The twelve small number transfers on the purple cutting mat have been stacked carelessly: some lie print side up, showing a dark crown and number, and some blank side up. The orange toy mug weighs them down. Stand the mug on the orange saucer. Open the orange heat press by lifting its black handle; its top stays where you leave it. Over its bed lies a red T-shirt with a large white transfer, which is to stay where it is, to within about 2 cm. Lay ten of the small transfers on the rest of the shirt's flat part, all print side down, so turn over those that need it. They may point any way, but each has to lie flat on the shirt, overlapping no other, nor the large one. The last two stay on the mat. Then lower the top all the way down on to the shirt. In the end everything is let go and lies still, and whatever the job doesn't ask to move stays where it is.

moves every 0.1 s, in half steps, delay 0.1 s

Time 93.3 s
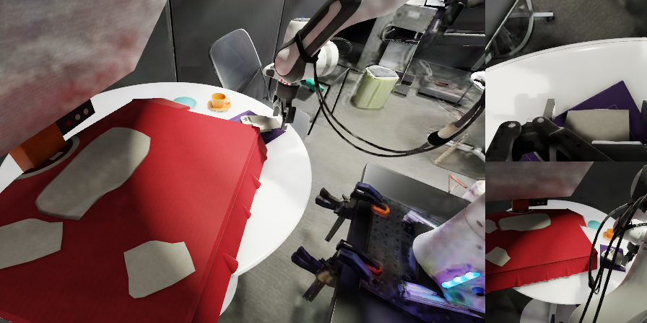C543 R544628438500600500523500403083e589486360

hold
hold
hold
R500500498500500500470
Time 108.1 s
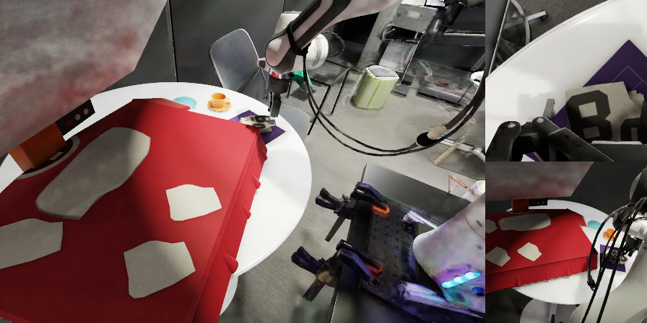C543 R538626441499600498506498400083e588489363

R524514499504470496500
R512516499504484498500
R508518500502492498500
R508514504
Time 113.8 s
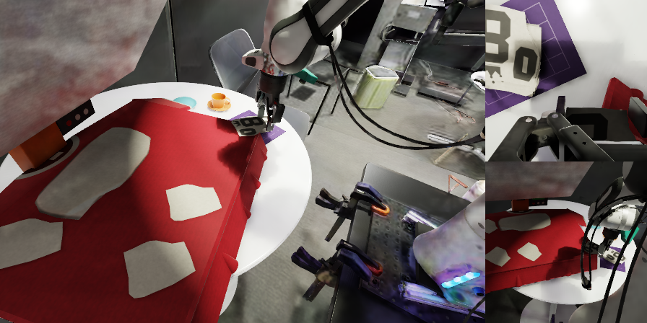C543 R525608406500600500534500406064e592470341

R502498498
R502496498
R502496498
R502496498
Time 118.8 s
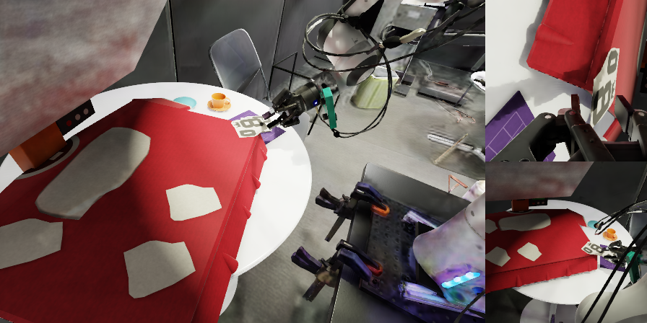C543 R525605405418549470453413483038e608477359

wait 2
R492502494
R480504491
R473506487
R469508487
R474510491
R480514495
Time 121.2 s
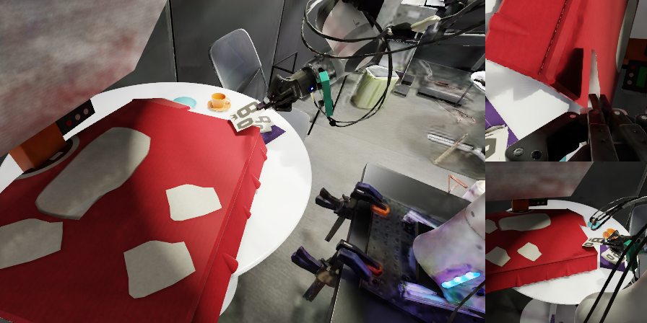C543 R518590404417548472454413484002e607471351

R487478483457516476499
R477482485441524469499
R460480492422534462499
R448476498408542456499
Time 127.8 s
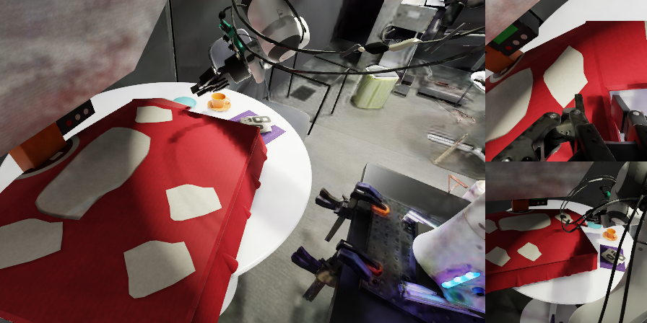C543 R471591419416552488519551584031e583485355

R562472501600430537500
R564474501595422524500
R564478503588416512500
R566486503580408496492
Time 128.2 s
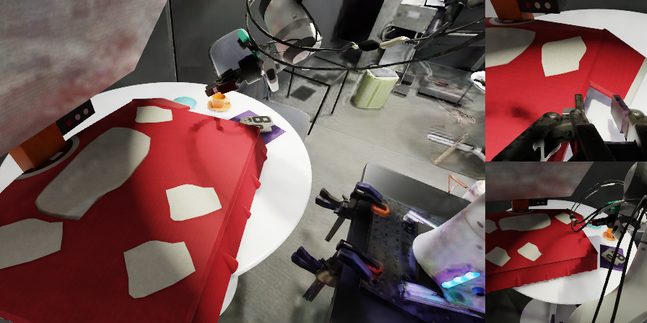C543 R482592422417553480476499597030e586485357

R562488507577404483492
R559494513573404475489
R559502515573404469500
R559512517572402467491
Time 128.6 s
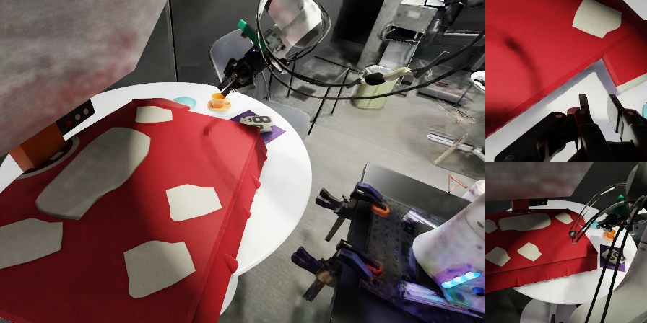C543 R492593427439574472433471569018e585485357

R563520517572402465494
R565526519570402463491
R565532521570404463495
R557534521568410465493
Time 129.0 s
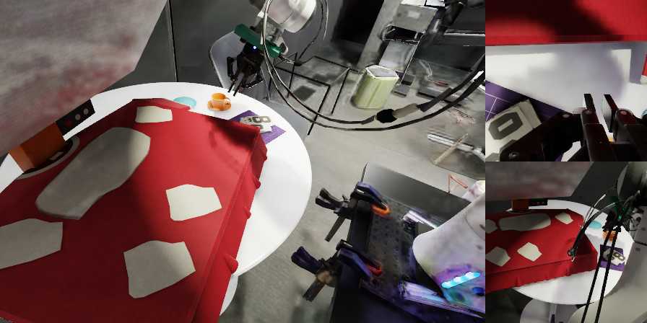C543 R500597430465591479408470524008e582485354

R549534514564416467500
R550564506543440478500
R554594502523462485500
R552606500508478492500
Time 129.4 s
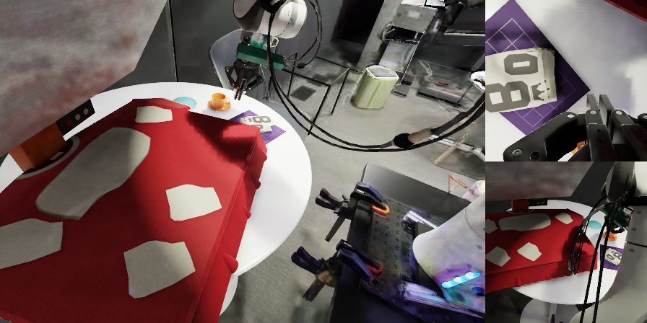C543 R503605433481598496403480487005e578486351

R544608504504488494500
R528586501500492496496
R514562495500492500514
R506536494498494502500
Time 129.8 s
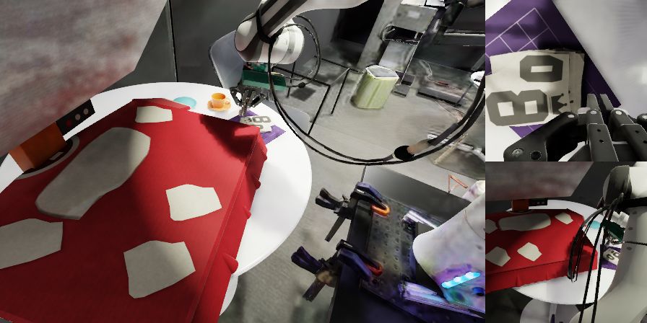C543 R508621434484599498403484483007e575491354

R502520494498494502500
R500510494496494504493
R500506494496494504485
R498502494496496504487
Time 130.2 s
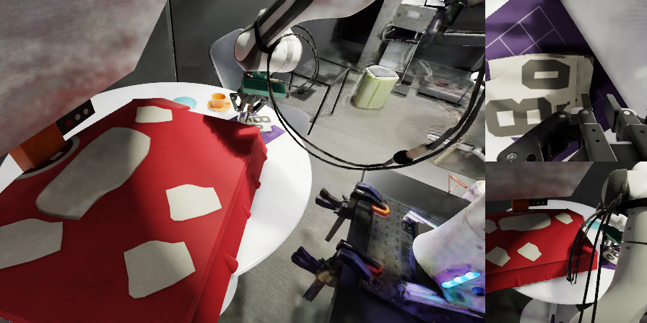C543 R509624434485599498403485483008e574493355

R500500496496496504500
R498500496496496504500
R500500496496496504500
R500500496496496504500
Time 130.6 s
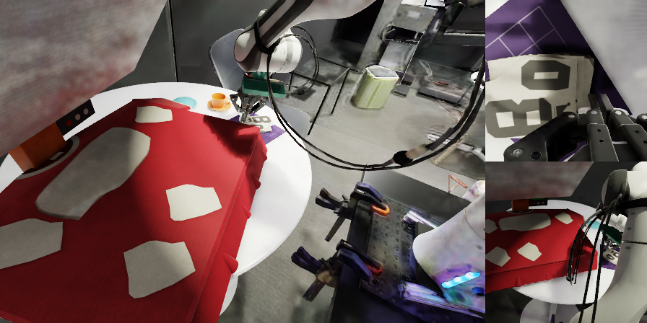C543 R508624434484599498403484482004e574493355

R500500496
hold
R500498496
R500498496
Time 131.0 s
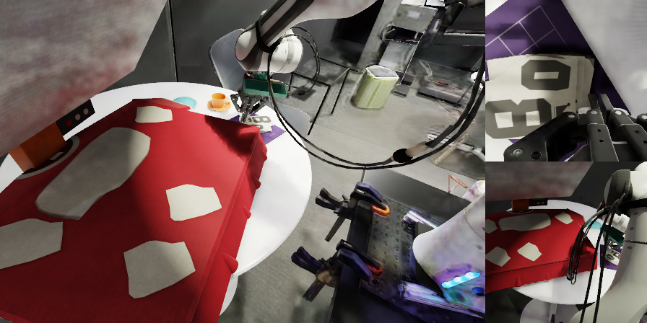C543 R509624434483598497403482481004e575493356

R500498496
R500498496
R502498496
R502498496
R502502498
R502506500
R502508500
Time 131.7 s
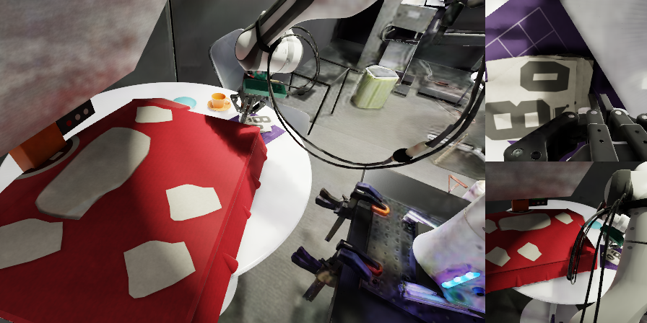C543 R508624434483598496403482481004e575493356

R500508500
R500508502
R500506502
R500504502
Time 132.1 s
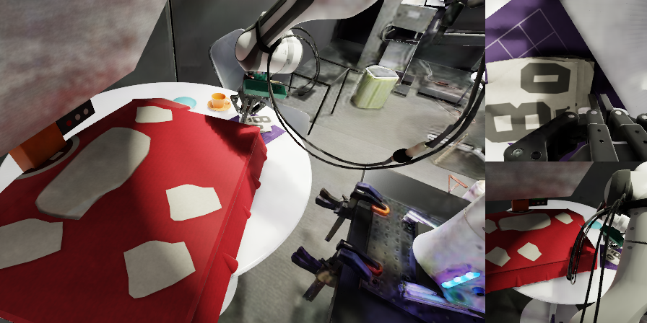C543 R509625433483598496403482481004e575493356

R500504502
R500504502
hold
hold
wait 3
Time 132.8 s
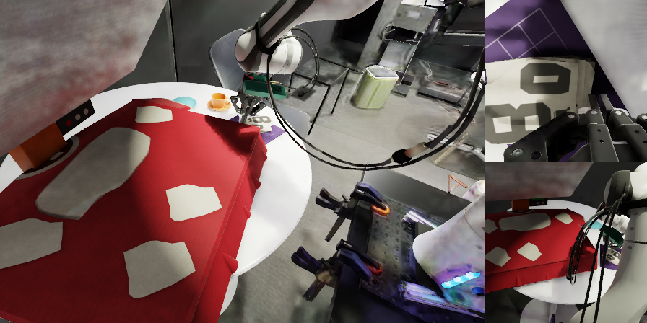C543 R508625434483598496403482481004e575494356

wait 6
R500500502500500500540
R500500502500500500540
R500500502500500500540
R500500500500500500540
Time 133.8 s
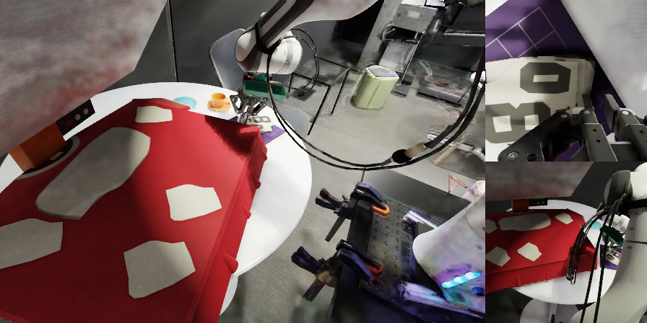C543 R508625434483598496403482481028e575494356

R500500500500500500540
R500502500500500500534
R500502500500500500525
R500500500500500500517
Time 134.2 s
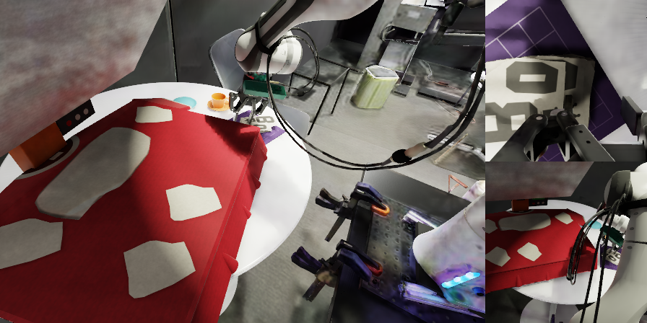C543 R508625434483598496403482481063e575494356

R500500500500500500508
hold
hold
R504490500502496498500
R508480502502494498500
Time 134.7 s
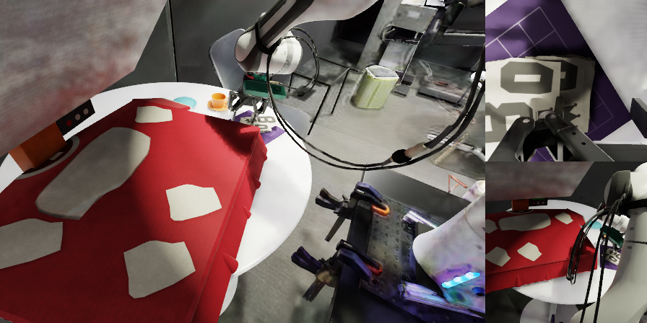C543 R508625434483598496403482481067e575494357

R524480505504472498500
R538480504504454496500
R564484505506426492506
R582488506508408490506
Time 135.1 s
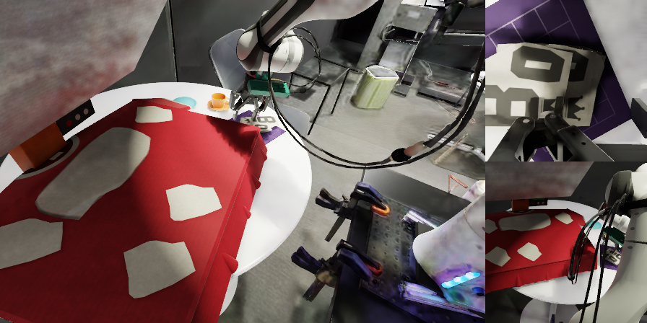C543 R513625437485599496411485456070e577493358

R592488506508394490509
R598490502510388490500
R598490498510384490506
R598488494511384488500
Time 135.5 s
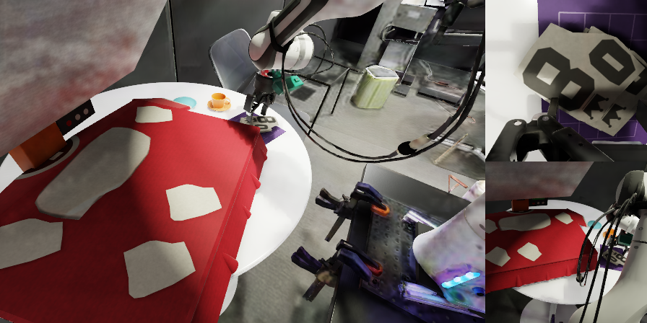C543 R527626441492600496449492415078e583492361

R592488492510386490506
R588486492510388490500
R572488491510404492505
R558488491510420494500
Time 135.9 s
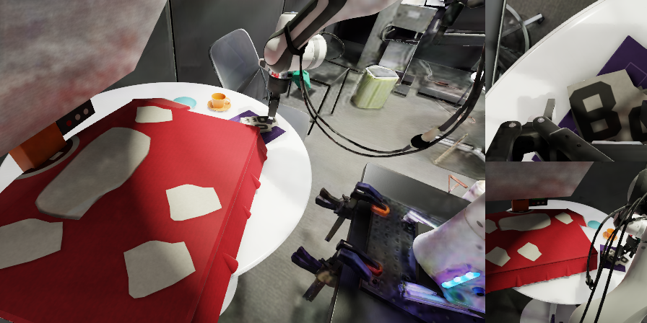C543 R538627443499600497495497400083e587491363

R535498488508448496500
R517508485506470498500
R507512484504484500500
R501512488504492500500
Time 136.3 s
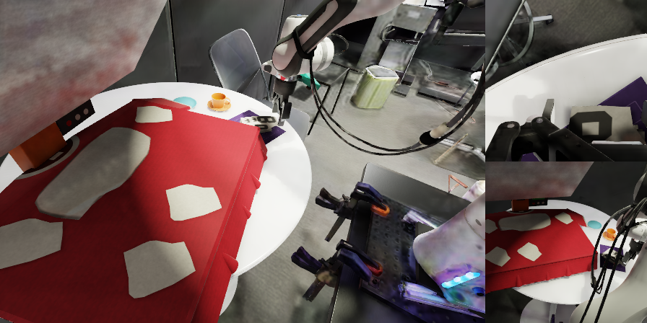C543 R543628442501600498515498401084e590490364

R500508492504494500500
R500504496506496502500
R500502496506496502500
R500500496
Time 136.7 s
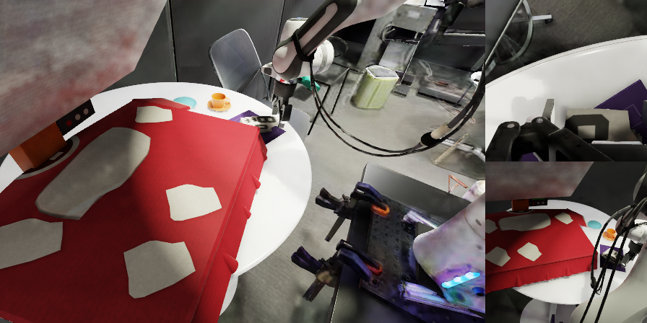C543 R543629442500600498516498401084e590490364

R500498496
R498498496
R500496496
R502496494
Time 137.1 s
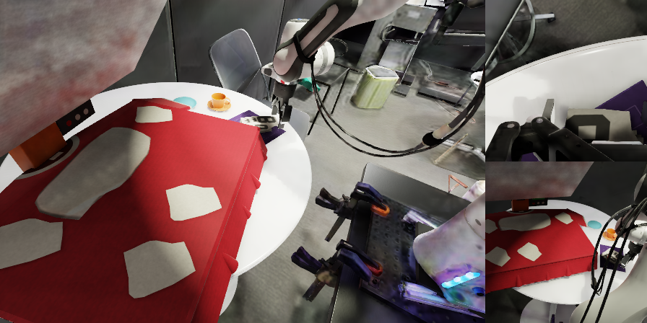C543 R542630442500600500518500402084e590490364

R502494496
R502492496
R502490498
R500492498
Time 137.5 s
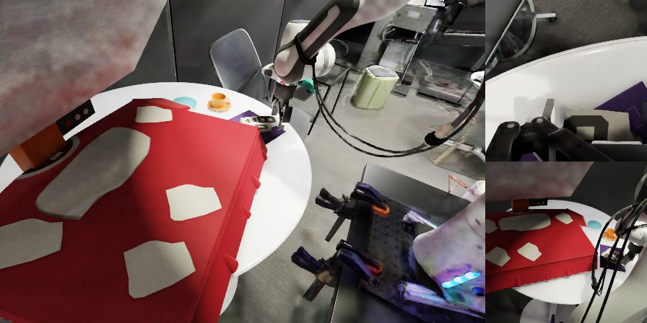C543 R543629442500600500519500402084e590489364

R500496498
hold
hold
hold
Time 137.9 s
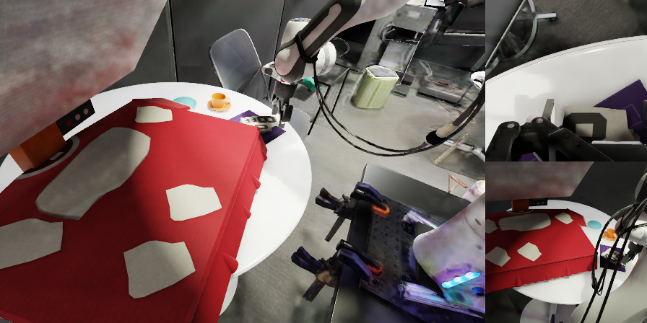C543 R543629441500600500518501402084e591489363

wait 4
R498502502
hold
hold
R498502502498500498469
R498502502498500498469
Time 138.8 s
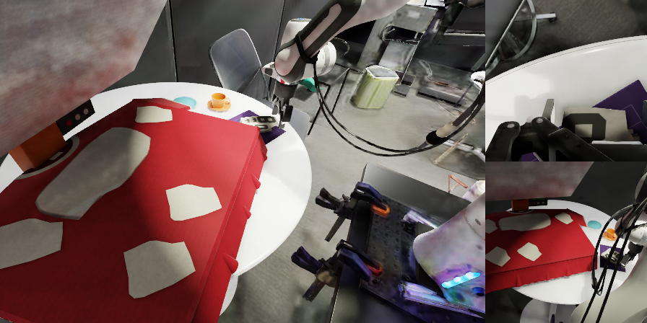C543 R543629441500600500518501402082e591489363

R498502502498500498471
R498502502500500500481
R498502502500500500490
R498504502500500500491
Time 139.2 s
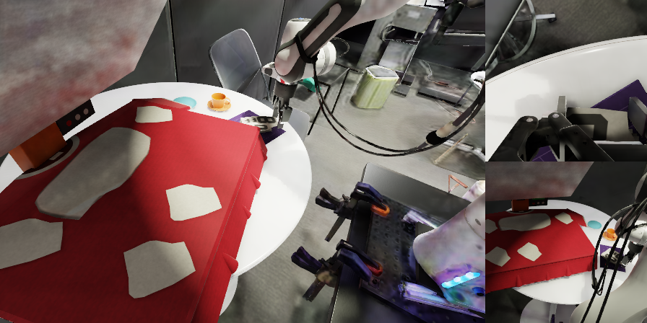C543 R543629441500600500518500402062e590489363

R498504502500500500491
R498504502500500500491
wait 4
R502498500
R502496500
R502488500
R502480500
R502462500
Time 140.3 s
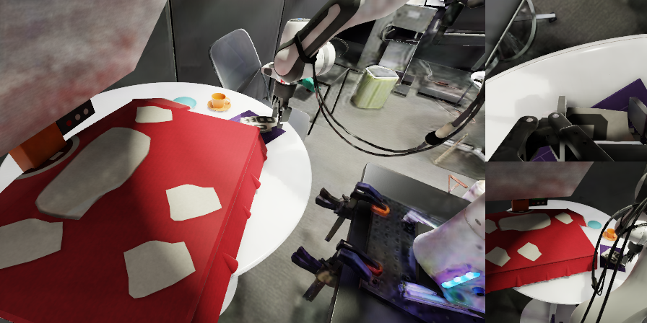C543 R542629442500600500518500402062e590489363

R502444498
R502402496
R504368494
R503348486
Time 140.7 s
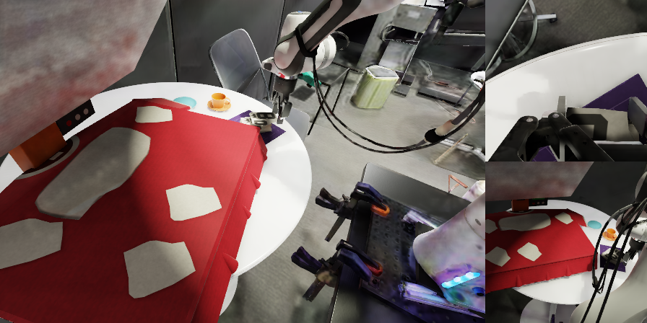C543 R542621443501600500518500402062e592485361

R499344476
R486380445498496502490
R476420415498492502490
R460464372498486502490
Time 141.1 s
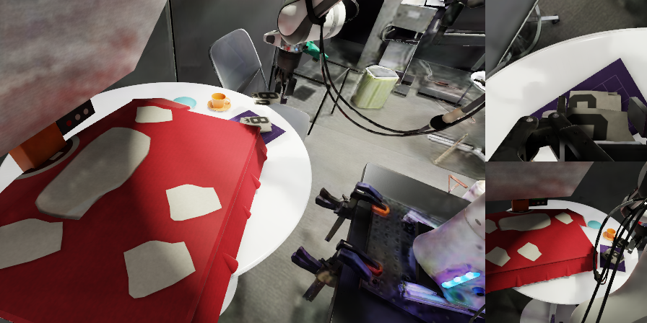C543 R539602441501600501520501402062e594477353

R447490341498482502490
R446500331500482502490
R447500337502482502490
R464502370504484504490
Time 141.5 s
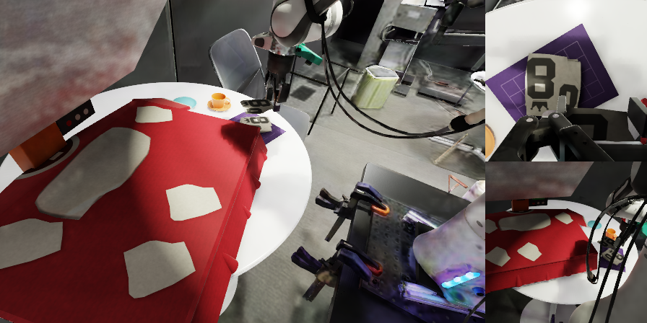C543 R527603416502600497530497405062e593472345

R478506401506486504490
R497512442508492504490
R507518468506496504490
R513516487506498504490
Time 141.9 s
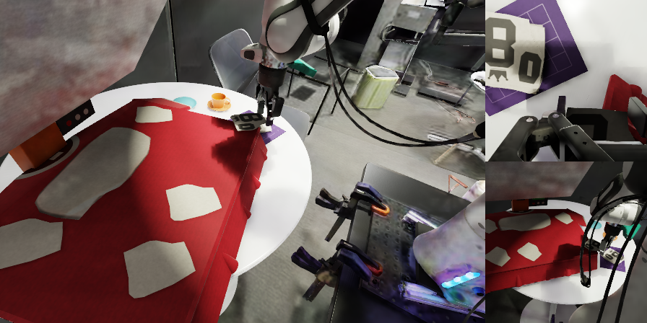C543 R524606406502600498534497406062e592470341

R510512494506500504490
R508508498506500504490
R506506500506500504490
R504504502506500502490
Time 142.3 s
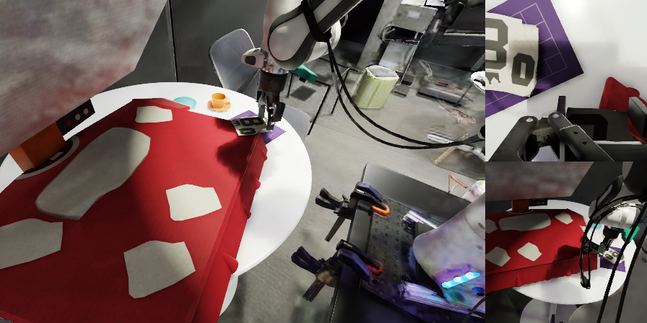C543 R525607406501600498534498406062e592470341

R504502502
R504502502
hold
hold
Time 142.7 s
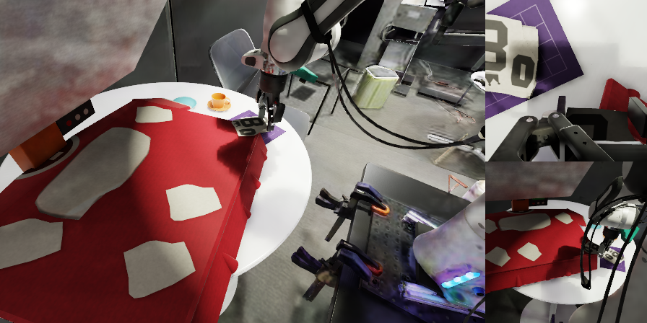C543 R525608406501600499533499406062e592470341

hold
R504498498
R504496498
R502494498
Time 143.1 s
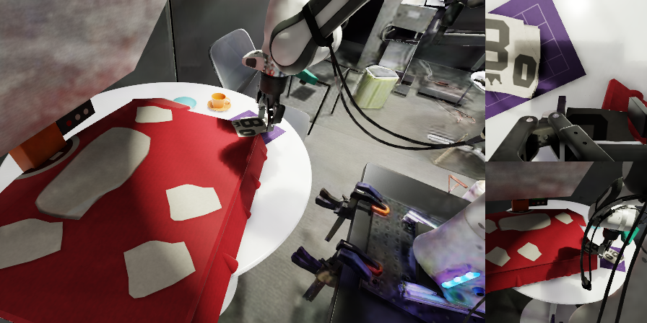C543 R525609406501600500534500406062e592470341

R502494498
R502494498
R502494498
R502496498
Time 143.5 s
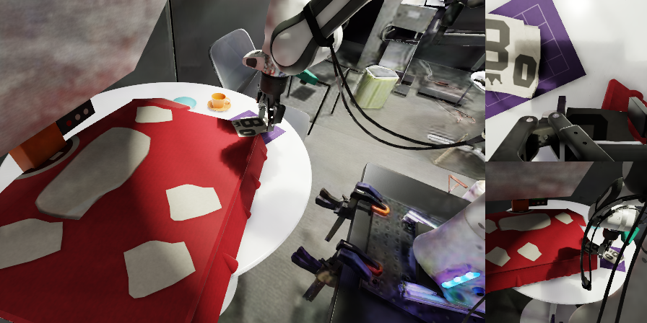C543 R525608406500600500534500406062e592470341

hold
hold
hold
hold
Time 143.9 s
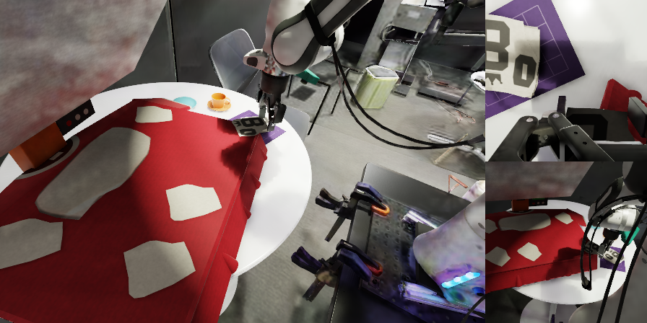C543 R526608406500600501534500406062e593470341

hold
R500500502498500500516
R500498502498500500516
R500498500498500500516
R498496500498500500508
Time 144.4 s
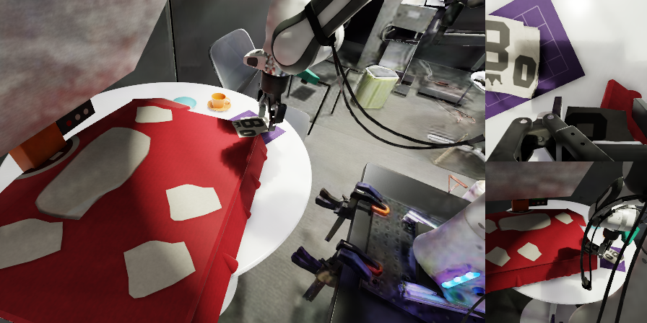C543 R526608406500600501534500406078e593470341

R518494507
R535490514
R545488516496502502500
R549486514492506504500
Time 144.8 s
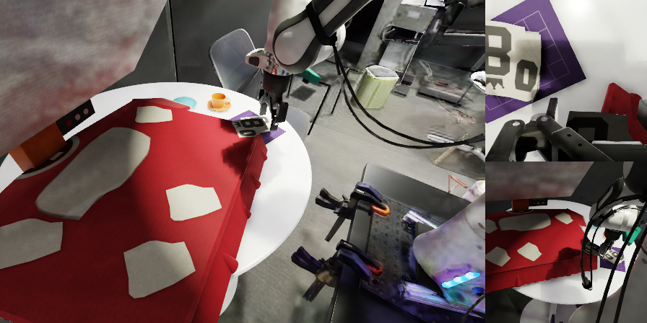C543 R530607408501600501531501405078e594469341

R536488506477522511494
R520490497465538516494
R506492490451554524489
R492492492443566529494
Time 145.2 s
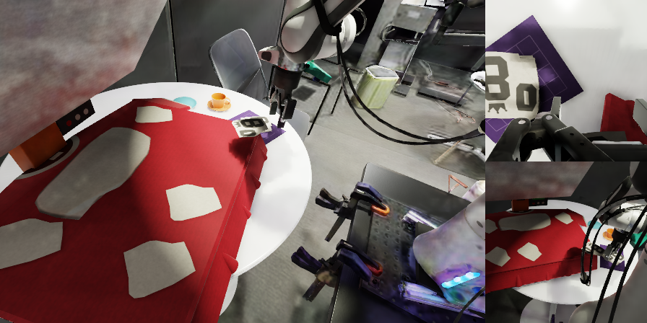C543 R535606408494599489513490401071e597469342

R482492495438572533489
R474496499436574535494
R468500499436576535488
R462502500436578535493
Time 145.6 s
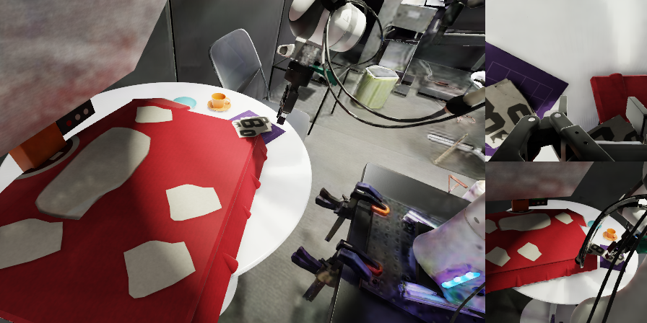C543 R535605406467588467474458413056e602470347

R460500500434580535488
R458496500434580537494
R460494502436580535489
R464492502438578535494
